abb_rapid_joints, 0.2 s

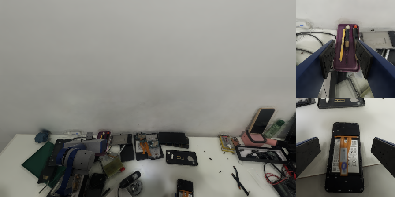R joints -126 89 34 -121 -67 73 60, 278 -163 49, 69 -13 -71, -18 -98 0, 86. L joints -75 -117 118 -120 42 75 -11, 521 268 98, 65 4 -76, 6 -100 0, 34. Torso joints 600. Base. Camera 116 1 748, 75 0 -66, 0 -100 0
T_ROB_R: MoveAbsJ [-126.3,88.6,34.0,-121.5,-67.1,72.7,60.3], vmax, fine, tool0;
T_ROB_R: g_MoveTo 86.0;
T_ROB_L: MoveAbsJ [-75.5,-116.7,118.3,-120.0,41.8,75.2,-11.5], vmax, fine, tool0;
T_ROB_L: g_MoveTo 33.9;
Set_torso [600.0];
Set_base [0.0,0.0,0.0];

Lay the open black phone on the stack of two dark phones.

T_ROB_R: MoveAbsJ [-126.3,89.0,34.3,-118.7,-68.2,72.0,62.7], vmax, fine, tool0;
T_ROB_L: g_MoveTo 34.2;
